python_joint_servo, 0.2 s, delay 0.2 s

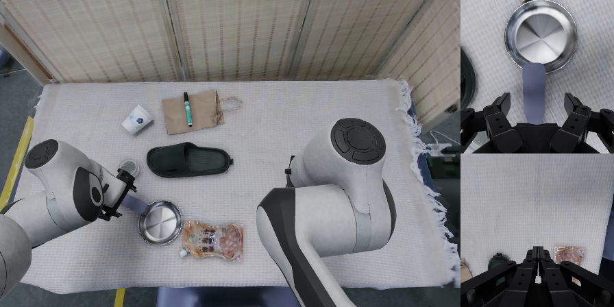R joints 5 -23 6 -150 6 130 52, 401 -171 260, 5 5 -100, -100 2 -5, 1. L joints 0 6 6 -148 -16 146 92, 418 277 90, -9 -16 -98, -89 45 1, 70. Camera 247 -24 910, 36 -1 -93, -2 -100 0
right.servo_j([0.080, -0.408, 0.096, -2.622, 0.112, 2.271, 0.902])
right.gripper.move(0.001)
left.servo_j([0.001, 0.101, 0.106, -2.575, -0.286, 2.551, 1.606])
left.gripper.move(0.070)

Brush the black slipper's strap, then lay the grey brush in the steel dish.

right.gripper.move(0.000)
left.servo_j([0.012, 0.217, 0.084, -2.539, -0.380, 2.617, 1.690])
